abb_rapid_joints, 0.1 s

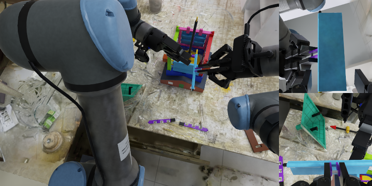R joints -70 -89 -134 -15 133 -68, 422 -55 350, 13 77 -62, 96 5 26, 13. L joints -80 -125 -90 -141 38 -78, 469 -5 323, -45 -89 -4, 26 -8 -96, 55. Camera 91 7 885, 36 21 -91, 23 -96 -13
T_ROB_R: MoveAbsJ [-70.2,-89.5,-134.3,-14.7,133.0,-67.9], vmax, fine, tool0;
T_ROB_R: g_MoveTo 12.8;
T_ROB_L: MoveAbsJ [-79.6,-125.0,-89.6,-141.4,37.7,-78.2], vmax, fine, tool0;
T_ROB_L: g_MoveTo 55.0;

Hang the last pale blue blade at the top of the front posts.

T_ROB_R: g_MoveTo 0.0;
T_ROB_L: MoveAbsJ [-80.1,-124.4,-90.3,-141.0,37.1,-78.2], vmax, fine, tool0;
T_ROB_L: g_MoveTo 55.2;
